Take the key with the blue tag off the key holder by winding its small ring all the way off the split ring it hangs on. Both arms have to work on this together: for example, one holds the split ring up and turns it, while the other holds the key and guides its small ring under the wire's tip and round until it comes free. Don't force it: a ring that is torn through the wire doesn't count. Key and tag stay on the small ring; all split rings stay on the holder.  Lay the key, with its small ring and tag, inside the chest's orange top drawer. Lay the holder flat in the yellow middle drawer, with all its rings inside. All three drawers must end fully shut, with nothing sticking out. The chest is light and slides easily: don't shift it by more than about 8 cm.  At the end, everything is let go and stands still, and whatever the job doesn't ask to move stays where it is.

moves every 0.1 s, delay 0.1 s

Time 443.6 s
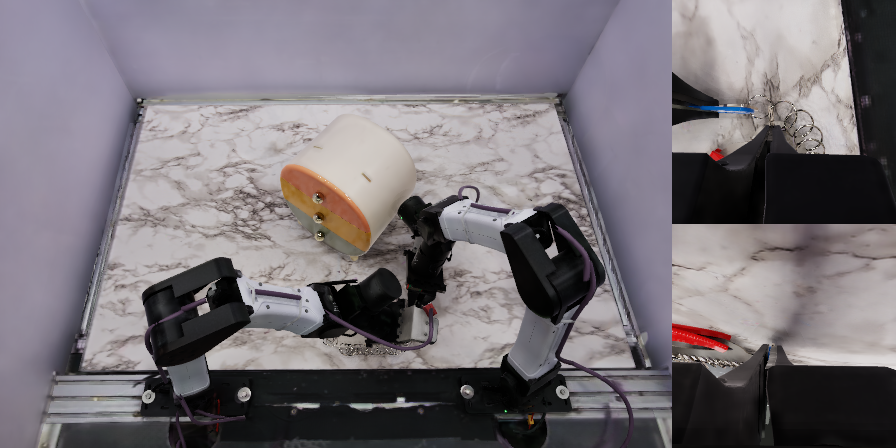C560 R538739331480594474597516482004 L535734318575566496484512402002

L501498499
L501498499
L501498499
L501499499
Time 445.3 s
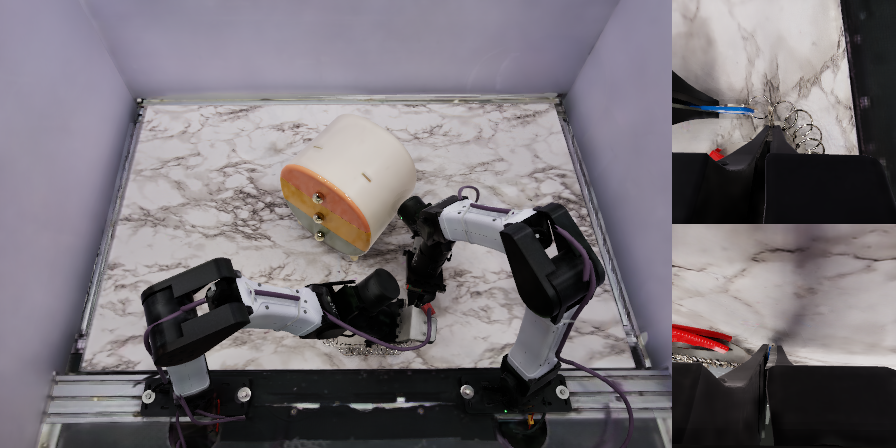C560 R538739331480594474597516482004 L535734318577564496485512402002

R500500499 L501497500498501491500
L501496500498501490500
L502496500498501491500
R501500499 L502496500498501492500
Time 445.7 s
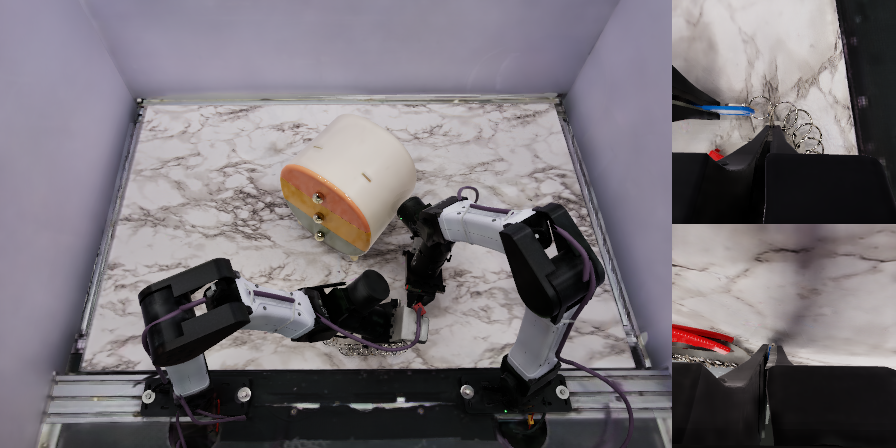C560 R537739331479594474597517482004 L534733318582557495485513402002

L503497500499501494500
L503497500499501496500
L503498501
L503498501
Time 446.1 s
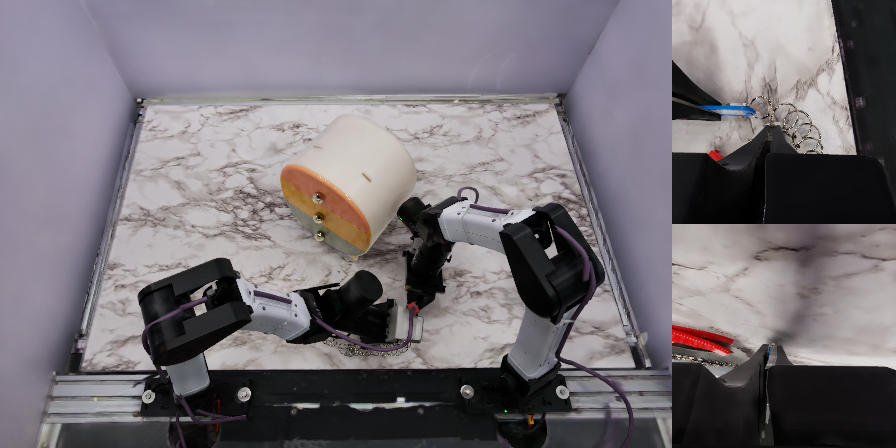C560 R537739330479594473597517482004 L534733318584553494485512402002

L503498501
L503499501
L503499501
L503499501
